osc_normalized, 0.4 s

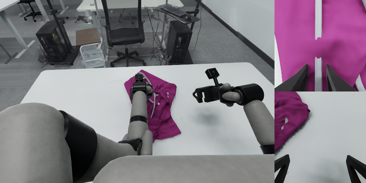R 520 -262 141, 67 17 -72, 24 -97 0, 89. L 597 58 32, 55 4 -83, 3 -100 -3, 27. Base. Camera 66 61 653, 68 1 -74, 0 -100 -1

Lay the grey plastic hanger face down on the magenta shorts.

[0.000, 0.000, 0.000, 0.000, 0.000, 0.000, -1.00, -0.004, 0.110, 0.369, -0.043, -0.059, -0.080, 0.08, 0.000, 0.000, -0.003]
